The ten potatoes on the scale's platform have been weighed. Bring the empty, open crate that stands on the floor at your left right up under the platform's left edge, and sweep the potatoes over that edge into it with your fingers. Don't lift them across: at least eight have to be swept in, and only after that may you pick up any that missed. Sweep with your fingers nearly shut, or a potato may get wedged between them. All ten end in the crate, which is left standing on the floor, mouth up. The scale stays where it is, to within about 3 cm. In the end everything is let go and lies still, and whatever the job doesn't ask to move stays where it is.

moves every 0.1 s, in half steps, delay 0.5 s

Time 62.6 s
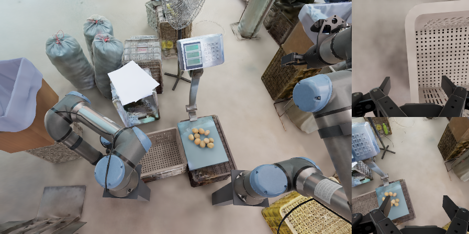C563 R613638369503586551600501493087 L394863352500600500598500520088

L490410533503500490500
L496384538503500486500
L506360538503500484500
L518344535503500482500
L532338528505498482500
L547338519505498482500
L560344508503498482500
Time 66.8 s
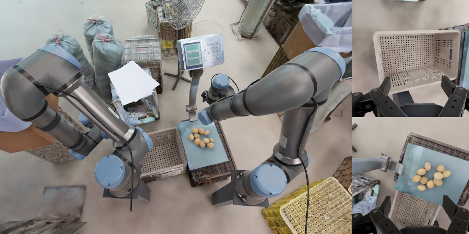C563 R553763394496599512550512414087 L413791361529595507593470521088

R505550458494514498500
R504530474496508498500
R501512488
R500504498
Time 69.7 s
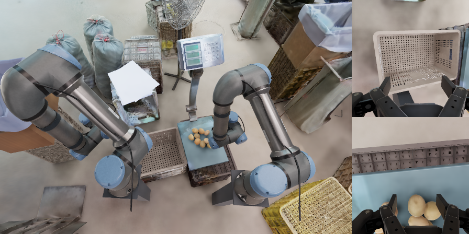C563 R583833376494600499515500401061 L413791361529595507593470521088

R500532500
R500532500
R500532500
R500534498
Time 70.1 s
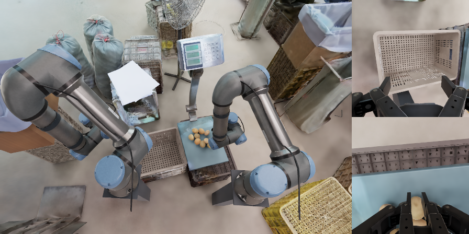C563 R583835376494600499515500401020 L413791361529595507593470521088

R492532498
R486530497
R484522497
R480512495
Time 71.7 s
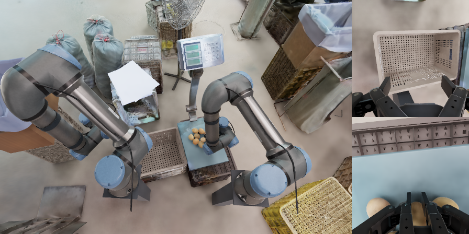C563 R571847374494600500514500401020 L413791361529595507593470521088

R466500494
R468500496
R466500498
R466500498500502500500
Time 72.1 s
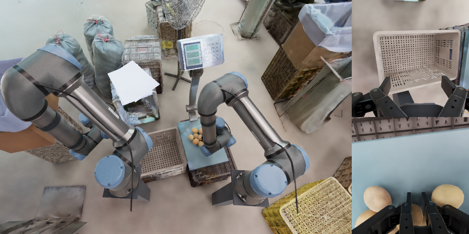C563 R565847373494600500514500401020 L413791361529595507593470521088

R464500496
R466498498
R466498498
R466498498
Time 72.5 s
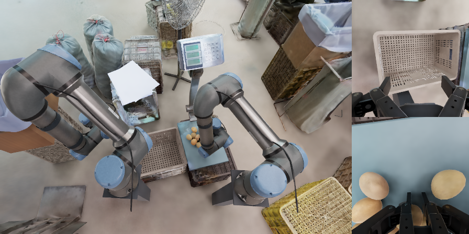C563 R560847372494600499513500401020 L413791361529595507593470521088

R464500496
R464500496
R464500498
R466498498
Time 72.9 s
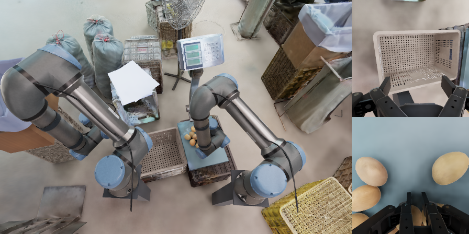C563 R554847372494600499513500401020 L413791361529595507593470521088

R466498498
R466498496
R464500496
R464500498
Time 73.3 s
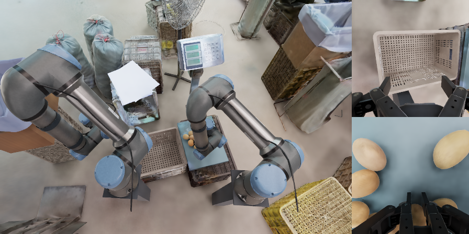C563 R548847371494600499513500401020 L413791361529595507593470521088

R464500498500502500500
R466498498
R466498496
R466498498
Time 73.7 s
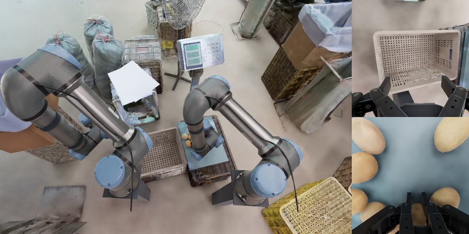C563 R542846370494600499513500401020 L413791361529595507593470521088

R466500498
R466500498
R466500498
R464498498
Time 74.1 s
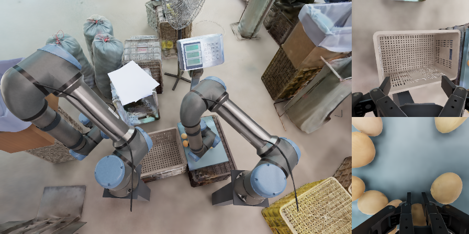C563 R536846369494600499512500401020 L413791361529595507593470521088

R464498498
R466498496
R468496496
R466494498
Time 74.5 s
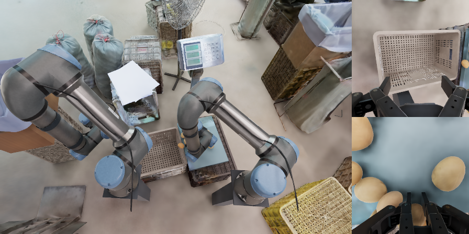C563 R530847369494600499512500401020 L413791361529595507593470521088

R468492498
R478482499
R490472499500498498500
R496466500500496496500
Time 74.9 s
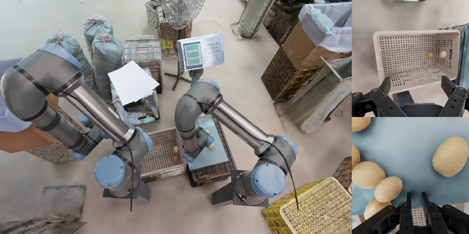C563 R524846368494600499512500401020 L413791361529595507593470521088

R496468500502494496500
R498468500502494496500
R500468502
R500466502500496496500
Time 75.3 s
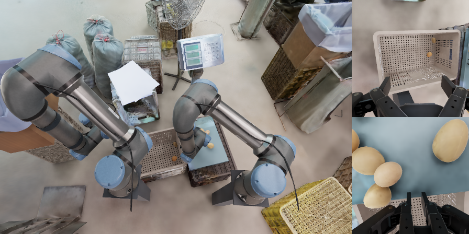C563 R519844367494600499512500401020 L413791361529595507593470521088

R500466500
R498466500500496496500
R498468500500496496500
R498468500500494496500
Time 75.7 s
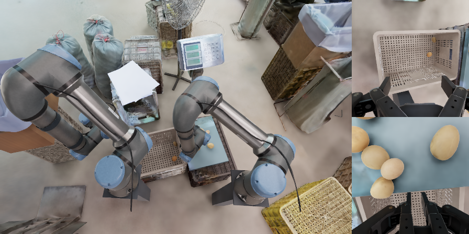C563 R519838367497600500515500401020 L413791361529595507593470521088

R500480500
R500490500
hold
hold
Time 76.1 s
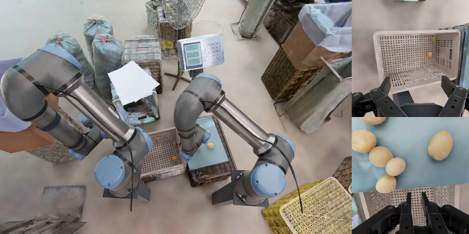C563 R519832368499600500517500401020 L413791361529595507593470521088

R513500511
R552504539500504502500
R608506573500506504500
R659512592498510504500
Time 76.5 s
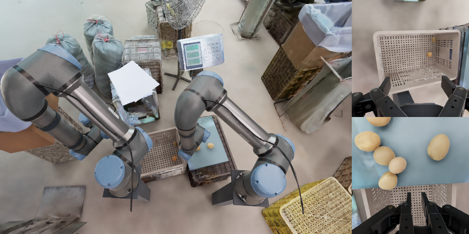C563 R519829367500600500519500402020 L413791361529595507593470521088

R695514590498510504500
R707516579498510506500
R701514559500508506500
R668512537502508506500
R613508517502506502500
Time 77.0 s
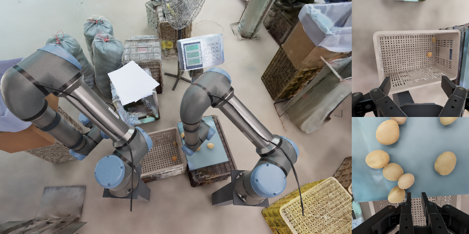C563 R531829376498600500516500401020 L413791361529595507593470521088

R552504505
R512502499
hold
hold
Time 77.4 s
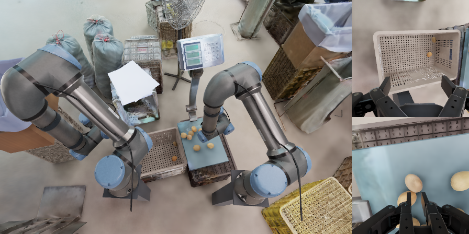C563 R567832390495600499511500401020 L413791361529595507593470521088

hold
hold
R500514498
R500526500
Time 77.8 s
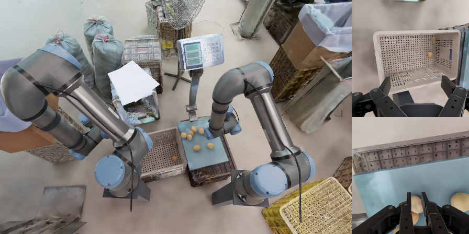C563 R577832391494600500509501400020 L413791361529595507593470521088

R500532502
R498530504
R500530502
R500532502
R500532500
R498532500
R498532500
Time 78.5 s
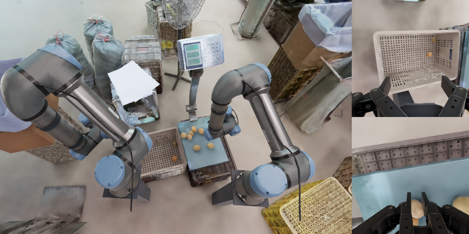C563 R577836391494600500509500400020 L413791361529595507593470521088

R488526501
R478518501
R474510500
R472506498
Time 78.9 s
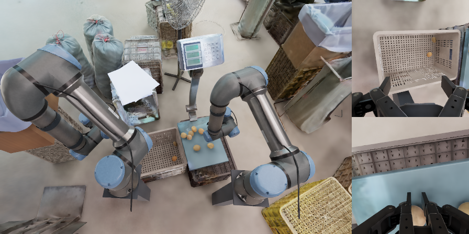C563 R577842391494600500509500400020 L413791361529595507593470521088

R470502500500502502500
R466500500
R466500500
R464500498
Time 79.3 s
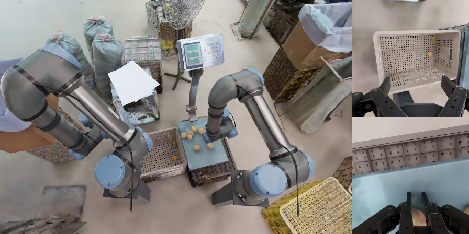C563 R575847391494600500509500400020 L413791361529595507593470521088

R466500498
R466498498
R466498498
R464498498
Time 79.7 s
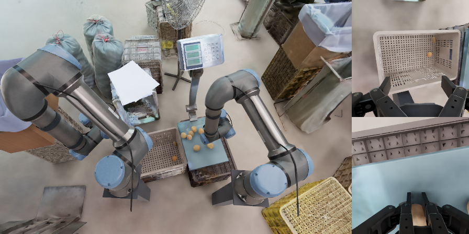C563 R570847390494600500508500400020 L413791361529595507593470521088

R464498500
R464498502
R464498502
R464498502
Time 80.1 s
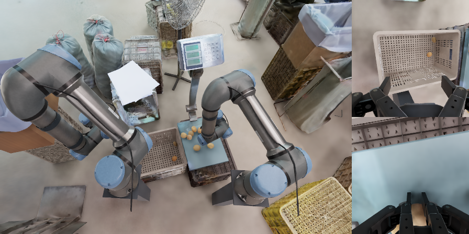C563 R564847390494600499508500400020 L413791361529595507593470521088

R464496500
R464496502
R464496502
R464496502
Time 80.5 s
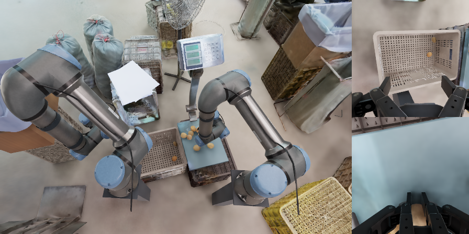C563 R558847389494600499508500400020 L413791361529595507593470521088

R464496502500498500500
R464496502
R462496502
R462496500502498500500
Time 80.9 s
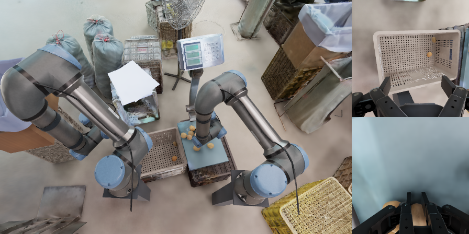C563 R552847388494600499508500400020 L413791361529595507593470521088

R462496502
R464496502
R464496502500498502500
R462496500
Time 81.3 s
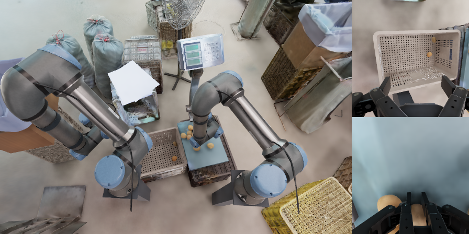C563 R546847388494600499508499400020 L413791361529595507593470521088

R462496502500496502500
R462496500
R464496500502496500500
R462496500
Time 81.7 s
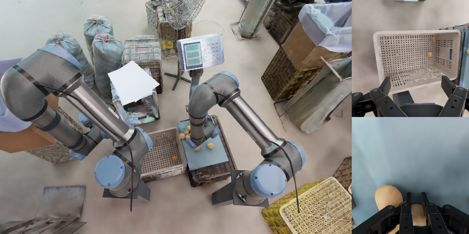C563 R541847387495600499509500400020 L413791361529595507593470521088

R464496500502496500500
R462496500
R462496500500496502500
R462496500
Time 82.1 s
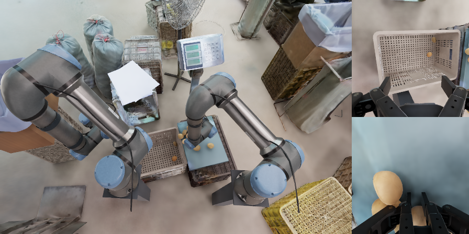C563 R535847387494600499511500401020 L413791361529595507593470521088

R464496498500496502500
R462496498500496500500
R462494498500494500500
R462494500
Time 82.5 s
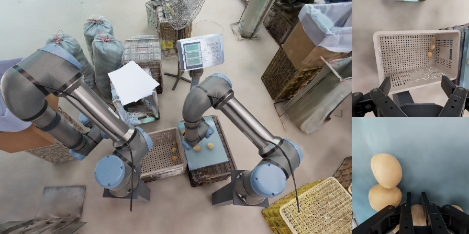C563 R529847386495600499513500401020 L413791361529595507593470521088

R464494498502496502500
R464496498502496502500
R470484498502494500500
R476474501
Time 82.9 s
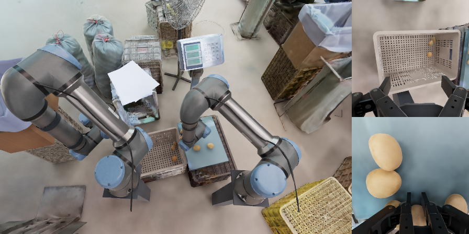C563 R523847385495600499515500401020 L413791361529595507593470521088

R484468501500496498500
R490470501
R494468502500498496500
R496464504
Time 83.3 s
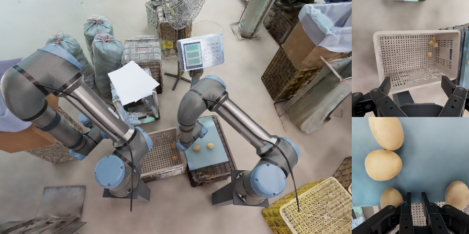C563 R517847384494600499518500402020 L413791361529595507593470521088

R496462504502498496500
R496464502
R496464502502498498500
R496464502502498498500
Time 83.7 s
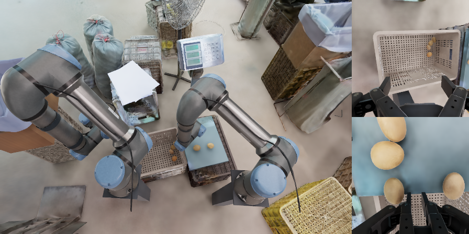C563 R515842384496600499520499402020 L413791361529595507593470521088

R496462504
R496464502500498496500
R496474502
R498488502
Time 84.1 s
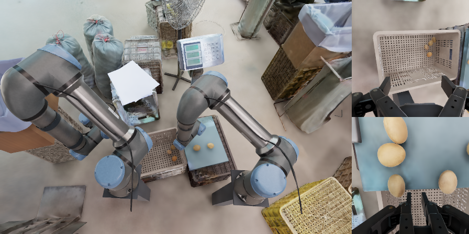C563 R515836384498600499521500402020 L413791361529595507593470521088

R498496502
R498496504
R496496504
R496496504
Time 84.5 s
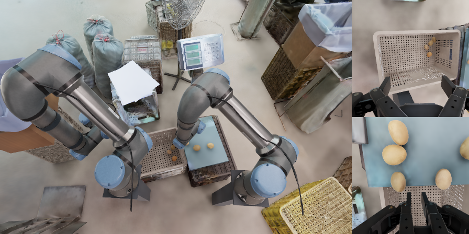C563 R515830384500600500522500402020 L413791361529595507593470521088

R498498502
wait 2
R521502515
R575506549500502504500
R643512583498504508500
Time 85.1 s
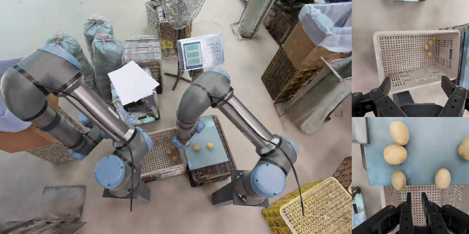C563 R514829384501600500522500402020 L413791361529595507593470521088

R693518594497504510500
R694518578498502508500
R641514549
R567510518
R518506503
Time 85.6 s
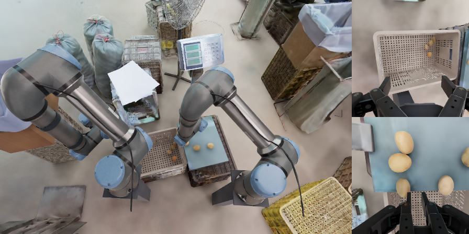C563 R522829390499600500522500402020 L413791361529595507593470521088

R502504496
R500504498
R502504496
R500504496
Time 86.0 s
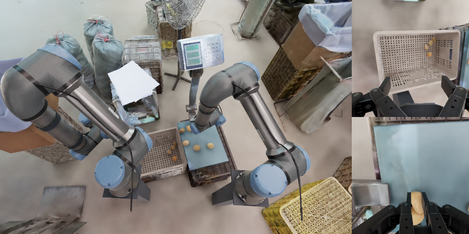C563 R552832403495600499520500402020 L413791361529595507593470521088

R502502496
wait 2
R500512500
R500524500
R500532502
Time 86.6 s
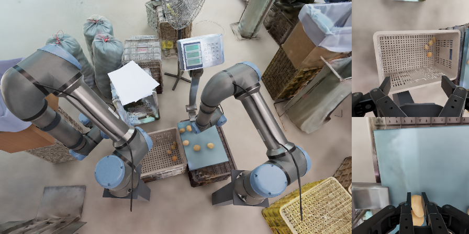C563 R553832403495600499520500402020 L413791361529595507593470521088

R500532502
R500532500
R500532500
R500532500
R498532502
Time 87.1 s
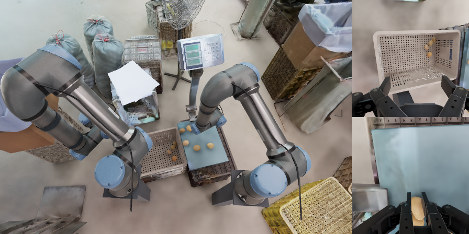C563 R553835403495600498520500402020 L413791361529595507593470521088

R500532500
R488524499502498502500
R478516495502496502500
R472510494
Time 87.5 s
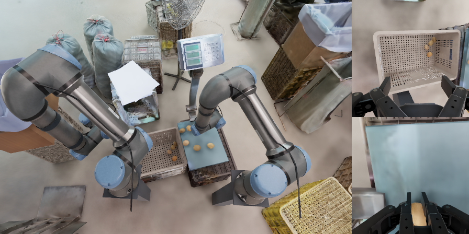C563 R553841403495600498520500402020 L413791361529595507593470521088

R470506494500494500500
R468502494500494500500
R466500492500492500500
R468498492500494500500
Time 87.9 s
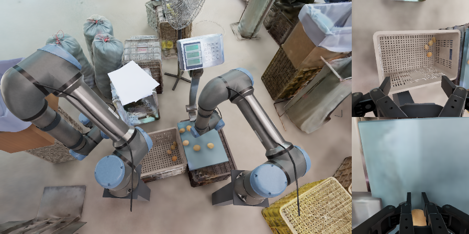C563 R552846403494600499521500402020 L413791361529595507593470521088

R468498492500494500500
R466498492500494500500
R464498494500494500500
R464498492500494500500
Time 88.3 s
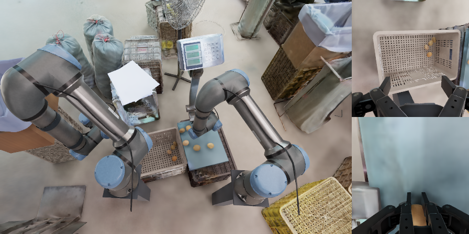C563 R547847401494600499524500403020 L413791361529595507593470521088

R466498492500494500500
R466498492
R466498492500496500500
R466498492500496500500
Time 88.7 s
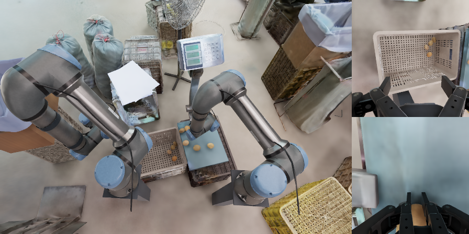C563 R542847400494600499528500404020 L413791361529595507593470521088

R467498490
R466496492500496500500
R467498490
R466496492500496500500
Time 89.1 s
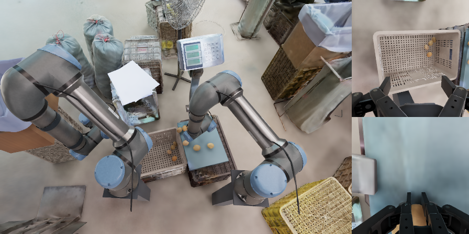C563 R536847398494600498531500405020 L413791361529595507593470521088

R464496492
R467496490500496500500
R464496492
R466496492502496500500
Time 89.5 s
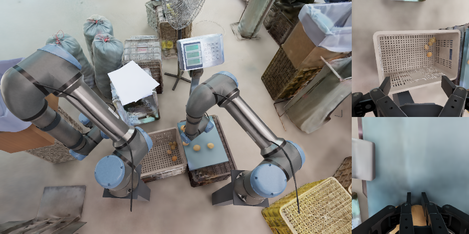C563 R530847396494600498533500406020 L413791361529595507593470521088

R464496492
R467496490
R467496490
R467498490500498500500
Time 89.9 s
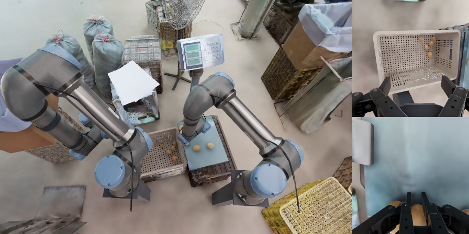C563 R525847394495600497535499406020 L413791361529595507593470521088

R468490492
R472482492
R478476495500502498500
R484472497502504498500
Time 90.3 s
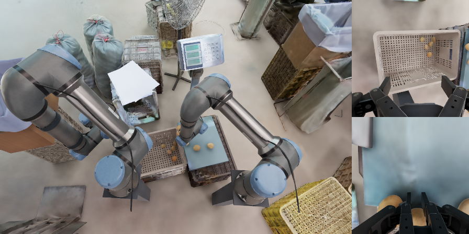C563 R519847391495600498536500407020 L413791361529595507593470521088

R492468501502504498500
R496464502502504498500
R496464504502504496500
R498464502502506496500
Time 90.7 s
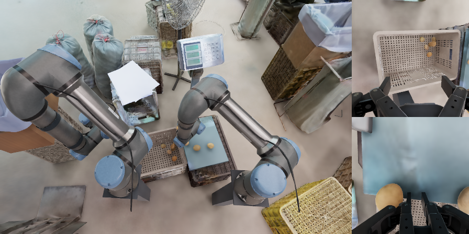C563 R514845390495600498537500407020 L413791361529595507593470521088

R498464504
R498462502500504498500
R496462502502504498500
R498464502502506496500
